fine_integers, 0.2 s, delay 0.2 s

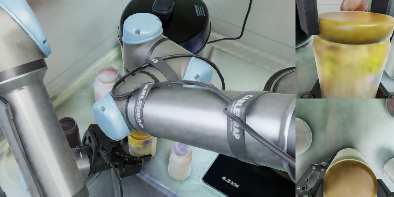R 411 -7 109, 1 0 -100, -47 -88 0, 77. L 411 -8 19, 43 -85 -31, -89 -45 0, 75. Camera -119 -4 799, 67 -2 -74, -3 -100 0
41053,-677,10876,-30483,7550,-120,7715,41146,-831,1880,18177,-11180,13247,7492

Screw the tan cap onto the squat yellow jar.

41007,-477,10664,-28800,12617,37,3680,41147,-832,1889,18177,-11183,13241,3448
